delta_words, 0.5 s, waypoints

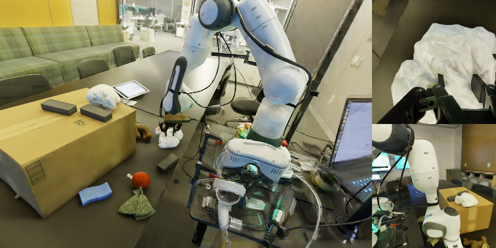R -6 635 885, 1 100 -1, -97 1 -24, 37. Camera 691, 8 52 85, 99 -15 0

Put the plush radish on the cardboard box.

R right 1 up 1 near 1 cw 1 tipleft 1 open 13
